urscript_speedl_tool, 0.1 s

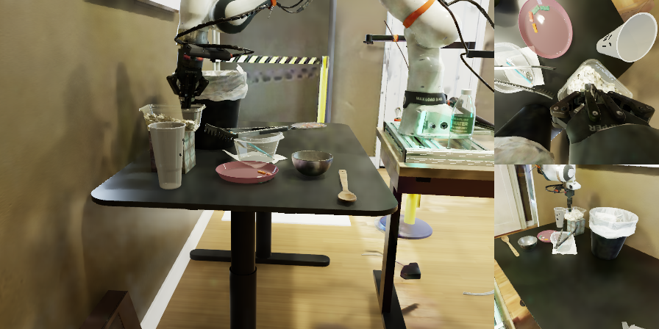R -182 183 1328, -12 99 -3, -81 -12 -57, 10. Camera 388, 0 27 96, 100 0 0

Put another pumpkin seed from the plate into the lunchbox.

speedl(in_tool([-0.007, 0.001, 0.034, -0.04, 0.02, -0.19]), a=5)
rq_move(255)
